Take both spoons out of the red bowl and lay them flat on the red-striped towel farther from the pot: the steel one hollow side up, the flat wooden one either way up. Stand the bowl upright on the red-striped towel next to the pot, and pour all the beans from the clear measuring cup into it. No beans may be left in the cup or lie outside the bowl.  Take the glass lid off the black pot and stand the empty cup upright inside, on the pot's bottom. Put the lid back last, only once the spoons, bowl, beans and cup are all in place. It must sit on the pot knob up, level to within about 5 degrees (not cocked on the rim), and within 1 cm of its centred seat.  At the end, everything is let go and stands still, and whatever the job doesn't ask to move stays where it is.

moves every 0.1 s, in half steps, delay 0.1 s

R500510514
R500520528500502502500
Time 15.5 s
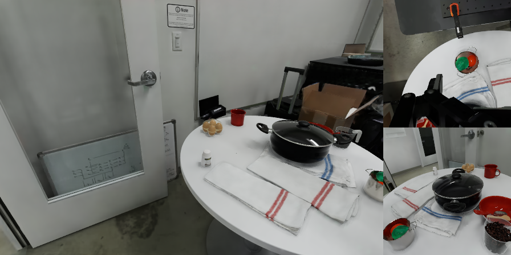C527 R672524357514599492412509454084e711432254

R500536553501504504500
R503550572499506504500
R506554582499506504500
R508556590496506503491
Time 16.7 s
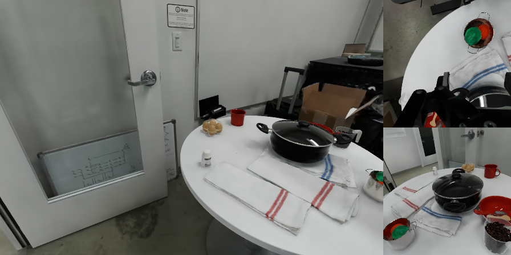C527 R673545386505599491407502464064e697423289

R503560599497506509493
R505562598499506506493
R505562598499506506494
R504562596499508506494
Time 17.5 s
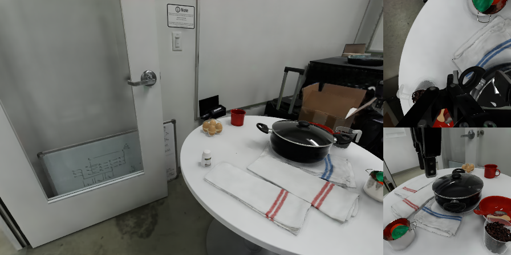C527 R673562409498599490404495473045e686429318

R506566594499506508494
R504568594501506508500
R500570595501506508500
R498572593501506508500
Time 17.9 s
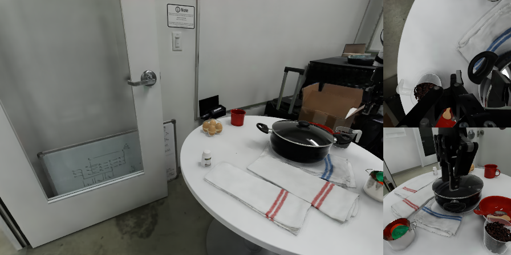C527 R675572420494599490403492477039e682436331

R496574592501508510500
R495576590500510512500
R494574584500510512500
R496556567501506510500
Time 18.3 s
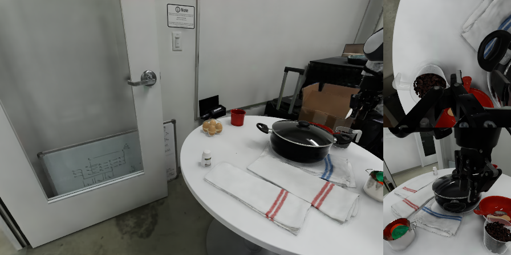C527 R675582431490599490402488482039e680444343

R492552554501506510500
R488544542501506510500
R485540537501506510500
R489536532501506508500
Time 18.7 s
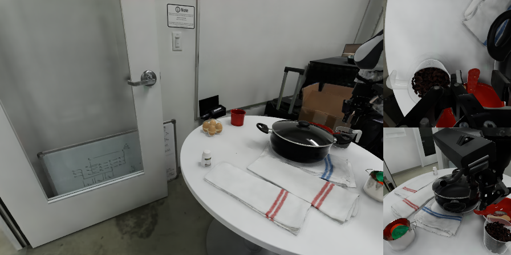C527 R674590436486599490402485486039e680452350

R490530530503504508500
R492526528503504508500
R491520524503504508500
R493518519503502506500
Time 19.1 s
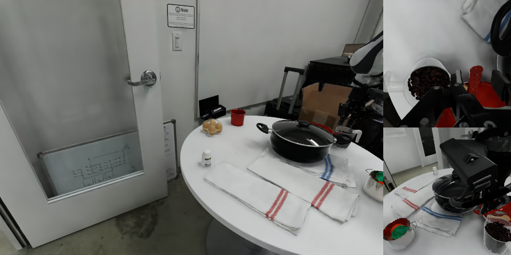C527 R674595439484598490402483489039e680456353

R493518517503500506500
R492520515503500506500
R492514513503500506500
R494508513
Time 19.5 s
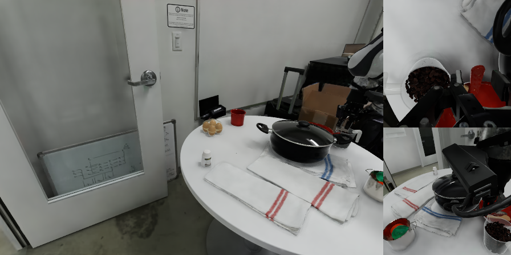C527 R673597439483598490402482491039e681458355

R496504513
R496500513
R496500513
R497500509
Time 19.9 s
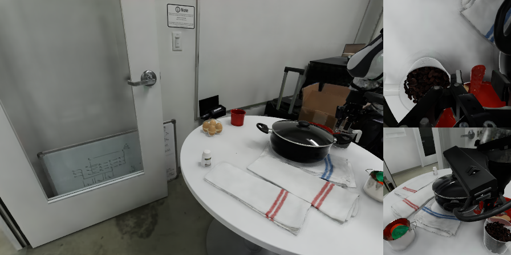C527 R673598440482598490402481491039e681458355

R499500506
hold
hold
hold
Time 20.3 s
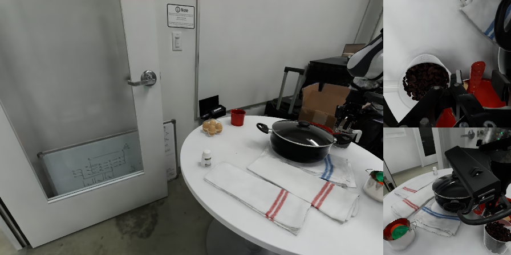C527 R673598441481598491403480490039e682459355

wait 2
R493514497500502500494
R487528496500502500494
R481544495500504500494
R481556493
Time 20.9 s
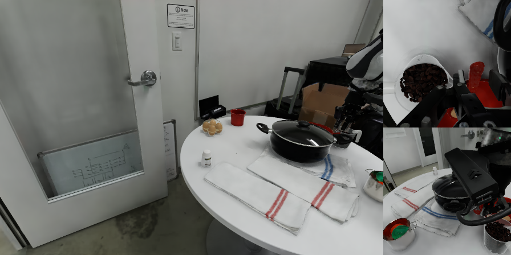C527 R671600441480598491403480491033e681460356

R485550494
R490540498
R494522501
R499508504
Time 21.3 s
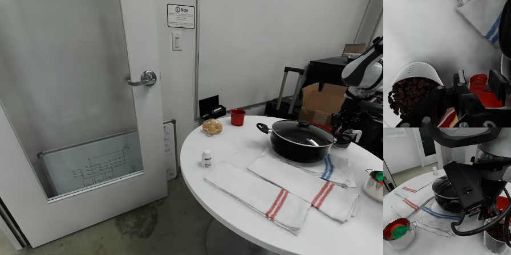C527 R669607440480598491402480491032e680463358

hold
R500496502
R500498500500502498468
R500498500500502498468
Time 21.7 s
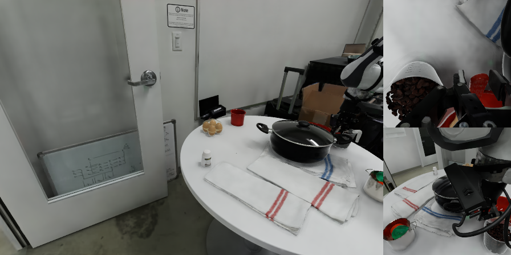C527 R669608440480598492402480491031e680464359

R500498500500502498470
R500498500500502498480
R500498498500502498481
R500498498500502498481
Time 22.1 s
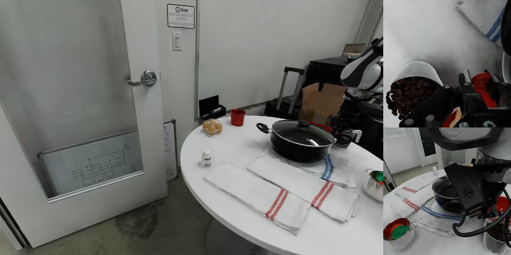C527 R669608440480598492402480491020e680464359

hold
hold
hold
hold
R506480499
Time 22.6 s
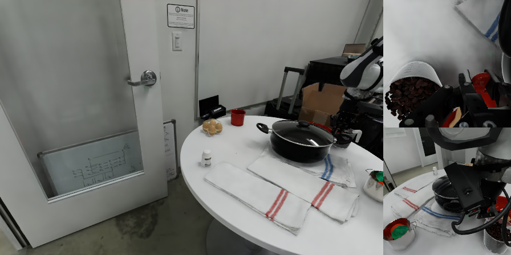C527 R669608440481598492402480492020e680464359

R508462499
R508440501
R508420497
R504434489
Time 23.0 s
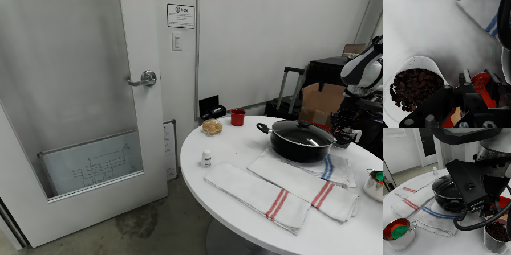C527 R669604443481598494402481493020e680463358

R505452479494498501490
R504474475494496501490
R504490473494496499490
R504494475494496499490
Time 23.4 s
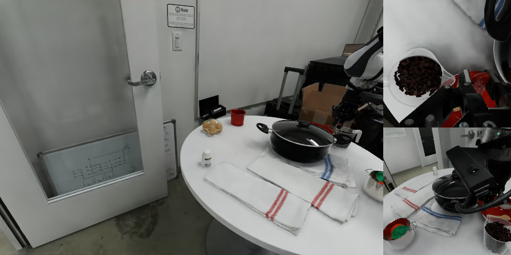C527 R669598444480598495402480493020e680459355

R505494477494496499490
R503490481494498501490
R502490488
R501492494
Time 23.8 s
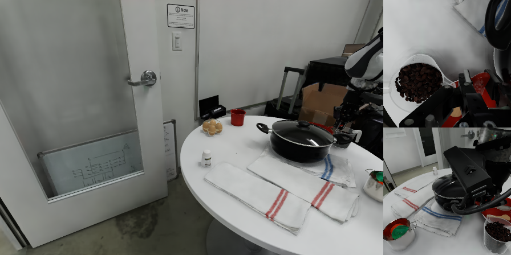C527 R670598441481598492402480492020e680459355

R502496498
hold
hold
R500502502
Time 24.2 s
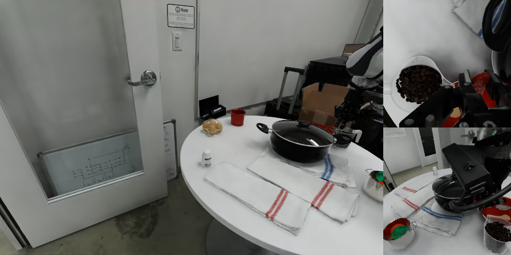C527 R670597440481598491402480492020e680458354

R501502504
R499502504
R496502503
R496502503
R496502503
R497502505
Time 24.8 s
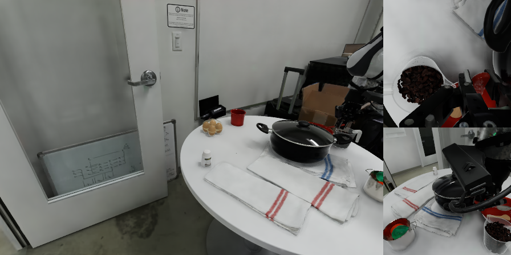C527 R670597440481598491402480493020e681458354

R499502504
R501502504
R501502504
R486480498502498500490
R468458491504496499490
R446426478506492501490
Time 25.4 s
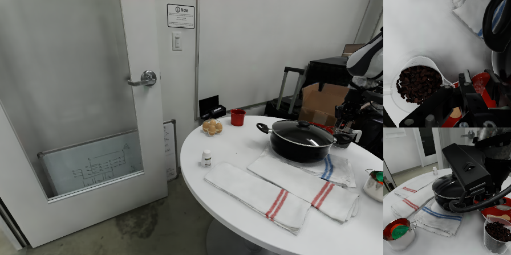C527 R669596440480598491402480492020e681457354

R430400464509488503490
R419390447509486505490
R415390436509484505490
R420414427509484505490
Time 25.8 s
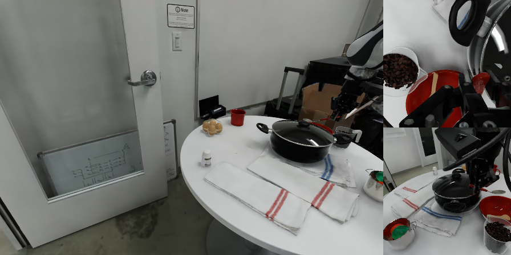C527 R659585439478597494404478485020e679450348

R424436425511484504490
R428456424511484504490
R453474442510488502490
R451486447513488504490
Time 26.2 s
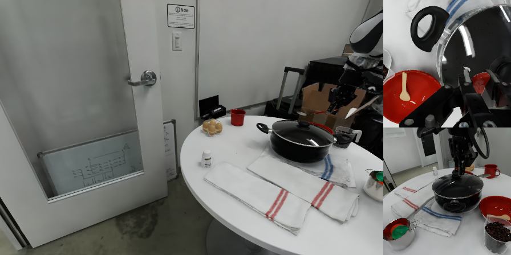C527 R646575430476597495406475477020e678442339

R446492448513488504490
R435496443515486506490
R426498436515486506490
R423500435515486506490
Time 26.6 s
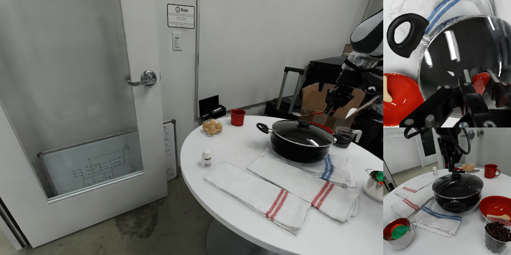C527 R637574424475597497408475471020e677439335

R427502434513486506490
R430506436513488506490
R432508437513488506490
R436512439513488506490
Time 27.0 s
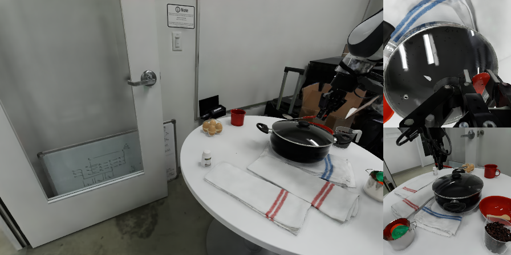C527 R624575415472596499411474464020e674438332

R436514437513488506490
R436516437513490504490
R438518439513490504490
R438520441513490504490
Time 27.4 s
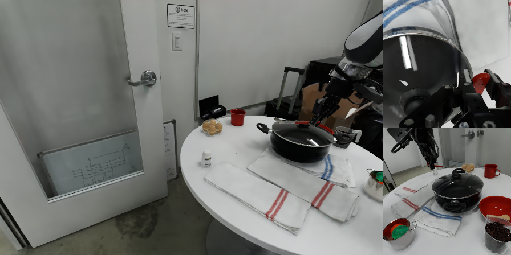C527 R613577406469595501413472458020e671437331

R438526441513490504490
R441530444513490504490
R441538444512490502490
R441542446512490502490
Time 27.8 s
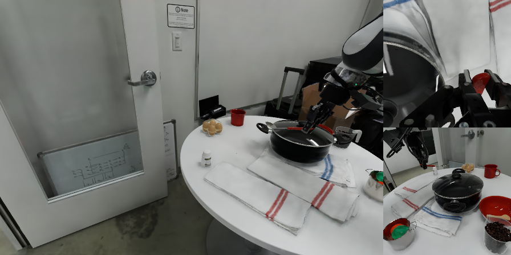C527 R601579396466594503417472453019e668438330

R442544448512490502490
R442548450512490502490
R442550450512490502490
R442552452510492502490
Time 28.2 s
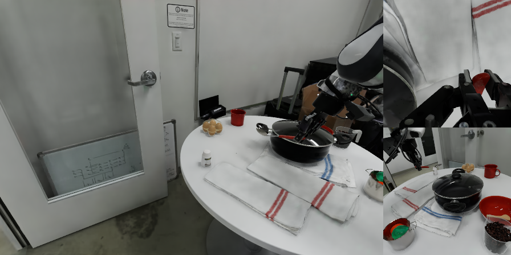C527 R591584387464593504420472447019e664441331

R442556454510492502490
R439560459510492502490
R439562461512492500490
R438566463512492500490
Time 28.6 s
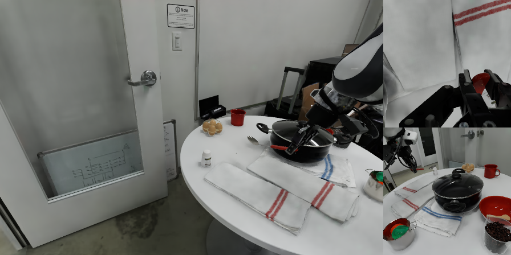C527 R581590378462592505423471443019e659446335

R438570463512492500490
R438572465512492502490
R441576469512490502490
R441580471512490502490
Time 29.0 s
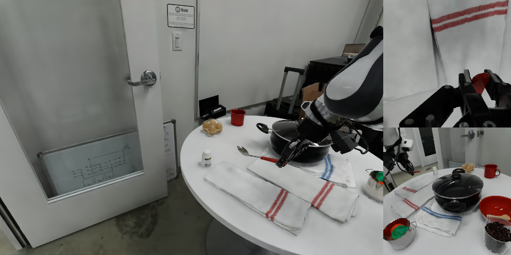C527 R571597370460592506426472439019e653453339

R443584472512488502490
R450584477514488502490
R459582484514488502490
R470576490514490500490
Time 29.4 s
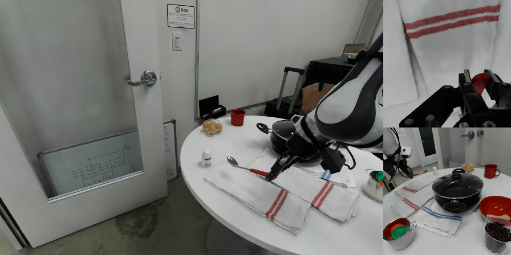C527 R562606365458590506430472435019e647463343

R479566495512492500490
R486554500512494500490
R492546503512494498490
R499542504510494499490
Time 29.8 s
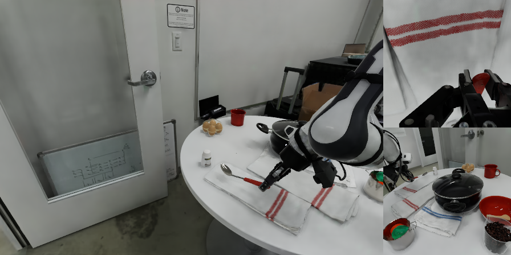C527 R558613362456589507432472432019e644472345

R501540504510496499490
R505538505510496497490
R507536505510496497490
R509536505510496497490
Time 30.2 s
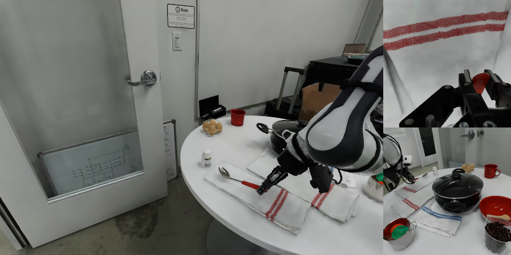C527 R557616362455589507433472431019e643476347

R509536505510496497490
R511532504510496497490
R511528504510498497490
R511522506510498497490
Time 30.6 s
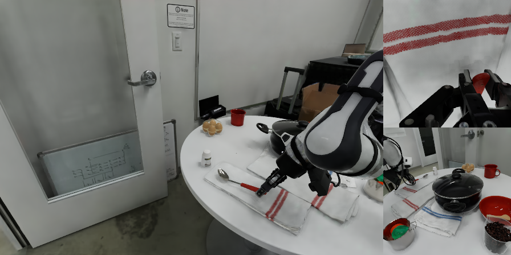C527 R556619362455589507434472431019e642478347

R511520506510498497490
R511518504508496497521
R513518504507496495521
R510516502507498495521e486506490
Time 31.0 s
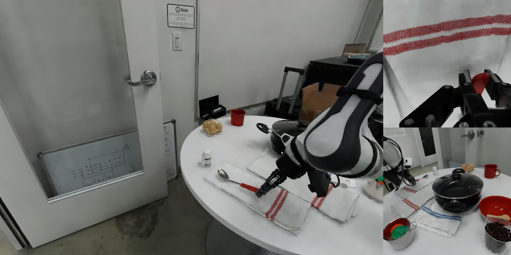C527 R556619362455589508434473430023e642479347

R509512503506498497514
R507508503504500497505
R505504503e493496493
R503500504
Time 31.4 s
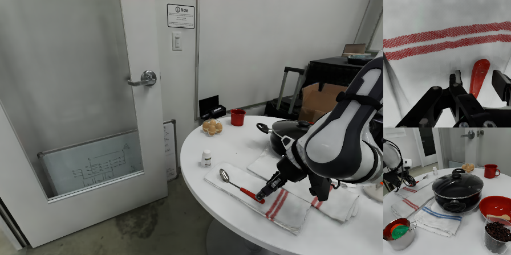C527 R557621362456589510434476429040e641480347

R500496502
R498494498
R499492496
R502494498
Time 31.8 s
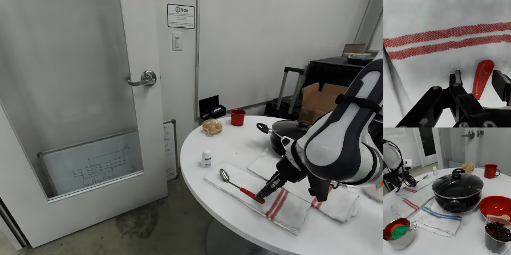C527 R557622363456589511434477428040e640480346

R504494497
R504494497
R505496495
R505496493
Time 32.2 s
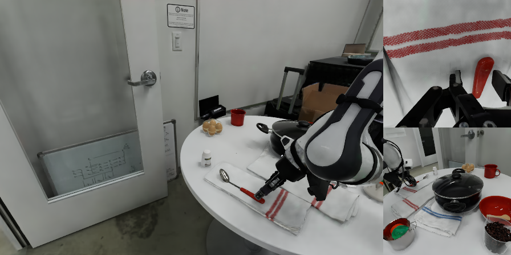C527 R557622364456589511434476429040e640480346

R505498493
R503498495
hold
hold
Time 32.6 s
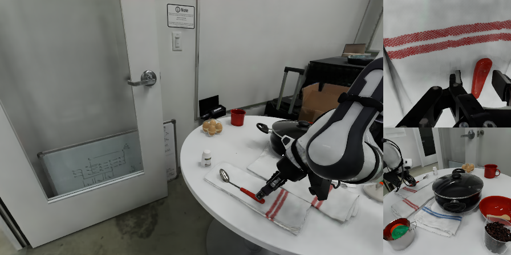C527 R557621363456589510434476429040e640479346

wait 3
R503484504500502500500
R507468507498504498500
R521446519495506495500
R537430529495510493500
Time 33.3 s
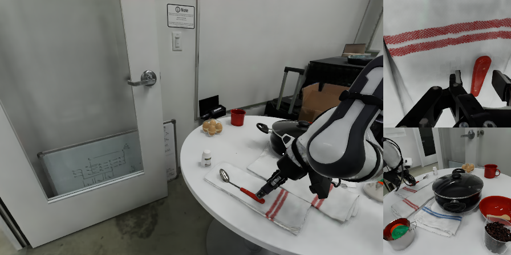C527 R558619363457590510434476429040e641477345

R555420544493512491500
R568420550493514491500
R577428553493514491500
R578436551493512491500
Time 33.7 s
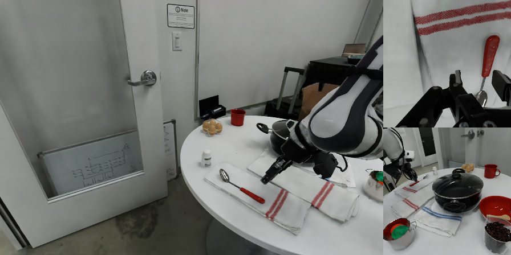C527 R564610371460591510429476434040e644466342

R564454535493510493500
R562458533493508493500
R562458535491508495500
R549468529493506495500
